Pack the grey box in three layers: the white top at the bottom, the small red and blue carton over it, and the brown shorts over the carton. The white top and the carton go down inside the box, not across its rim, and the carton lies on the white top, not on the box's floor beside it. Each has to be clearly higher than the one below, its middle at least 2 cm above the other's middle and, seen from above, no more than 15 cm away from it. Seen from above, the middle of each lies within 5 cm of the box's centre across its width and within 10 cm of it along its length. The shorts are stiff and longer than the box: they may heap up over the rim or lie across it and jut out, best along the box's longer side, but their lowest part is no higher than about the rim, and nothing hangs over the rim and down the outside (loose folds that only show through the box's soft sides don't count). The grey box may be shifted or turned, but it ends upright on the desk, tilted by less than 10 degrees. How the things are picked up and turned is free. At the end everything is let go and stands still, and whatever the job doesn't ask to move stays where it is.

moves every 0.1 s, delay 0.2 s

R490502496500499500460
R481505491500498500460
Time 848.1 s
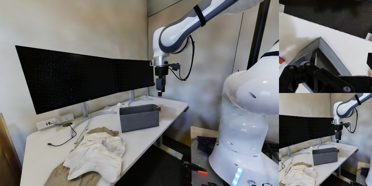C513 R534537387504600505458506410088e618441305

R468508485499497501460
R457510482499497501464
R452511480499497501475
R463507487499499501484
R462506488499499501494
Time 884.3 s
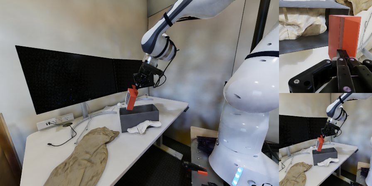C513 R495529406454588514413459471003e596435312

R500526495
R501519491503499501498
R503511491502499501498
R503506491500499501498
R502505497497499500498
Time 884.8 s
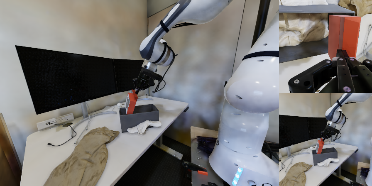C513 R494537405455588512413460472003e593434315

R502506501493499499498
R500511506488499498498
R496515512486499497498
R493526517485499497498
R492537519485498497498
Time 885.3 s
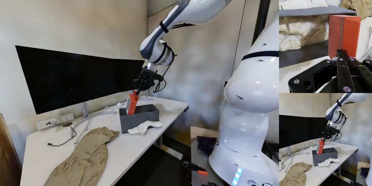C513 R495538405456590506412458476003e592434318

R496545516489498497498
R501549513494498498498
R512546510497498499498
R522540510
R521528508
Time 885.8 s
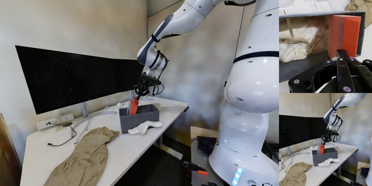C513 R495551410459591491411458482003e582435330

R525528507
R526530506503500500498
R524528505503500500498
R522529504503500500498
R519528503503500499498
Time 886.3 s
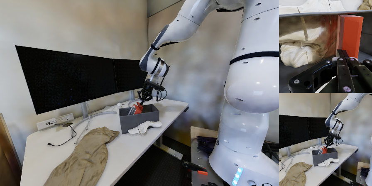C513 R502561412458590489412457482003e578436336

R516527502503500499498
R515525502503501499498
R512519501503501499498
R511517501503500499498
R509515500503500499498
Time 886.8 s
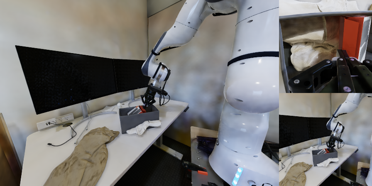C513 R507569413458590489412456482003e576437339

R509515500503500499498
R509515500503500499498
R510516500503500498498
R510516500503500498498
R509513499503501498498
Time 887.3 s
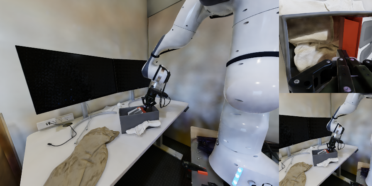C513 R508573414458590489412456482003e574438341

R508510499503501499498
R507507499503500499498
R507506499503500499498
R507505499503500499498
R507505499503500499498
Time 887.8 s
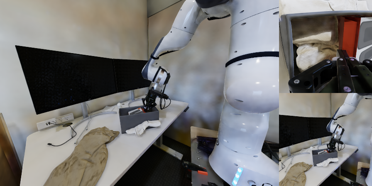C513 R509575414458590489412456482003e573438342

R506504498
R504502498
R501501497
R500499497
R499499497
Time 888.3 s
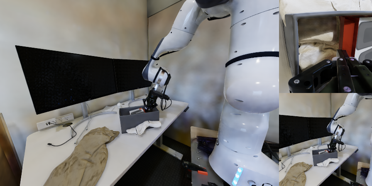C513 R511576414459591491411458481003e573438342

R499498498
R499498498
R499498498
R499498498
R499498498
R499498499
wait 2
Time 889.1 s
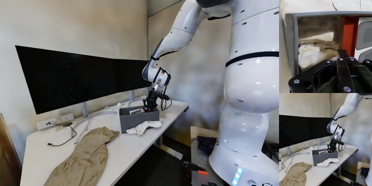C513 R510577414459591492411458481003e573438342

hold
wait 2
R500500500499500500514
R500500500499500500511
R500500500499500500508
hold
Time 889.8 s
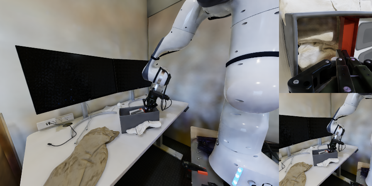C513 R510576414459591492411458481010e573438342

hold
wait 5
R504491502
R508482503
R515466504
R520453505
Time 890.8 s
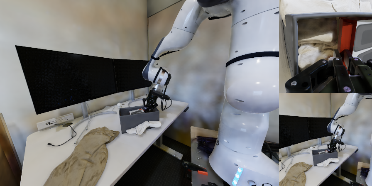C513 R511576414459591491411458481014e574438341

R515443497501502499531
R508438488501503497531
R492451475501505496527
R479466466501505494518
R470481462500506493509
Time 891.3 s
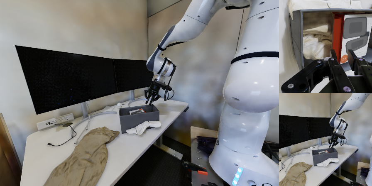C513 R515559416460591492411459482031e583435333

R477494470500504494500
R476498472500504494500
R474500474501504494500
R469498471501505494500
R474498477502504496500
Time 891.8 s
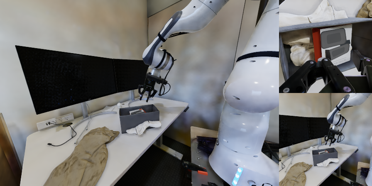C513 R506550405465593493407465488045e588434324

R471499478503504496500
R469500478503505495500
R464501475503506494500
R469500481502504496500
R466502481502504496500
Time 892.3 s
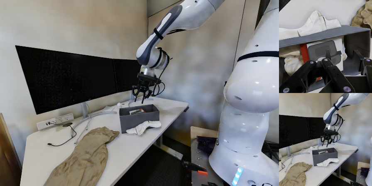C513 R496550395471596494405471493045e587434321

R464504481502504496500
R458507477502505495500
R464507482501503496500
R462508480501504496500
R460509480501504496500
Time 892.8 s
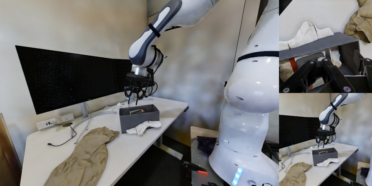C513 R486549386477597497403477498045e584434321

R456509476501505495500
R463508480500503497500
R461509478500503497500
R460509477499503496500
R456510472499504495500
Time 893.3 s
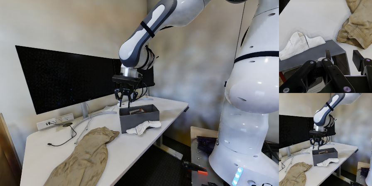C513 R476550378482598499402482502045e578435323

R463509477499503496500
R462511475499503495500
R461513475499504495500
R456514470499504494500
R463513475499503496500
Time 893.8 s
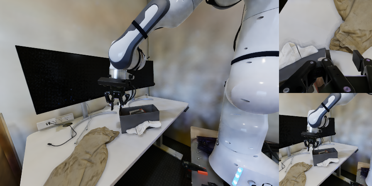C513 R465552370487599500401487507045e572436327

R462515474498503496500
R461518474498503496500
R457519470499504495500
R464517475499502496500
R464518475499502496500
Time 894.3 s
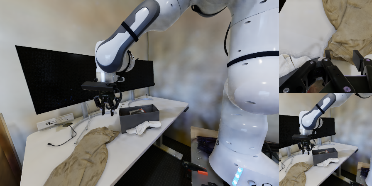C513 R455555362492600501401492512045e563439331

R467518477498502496500
R468518478499502497500
R470517478499502497500
R473516480499501497500
R479513484
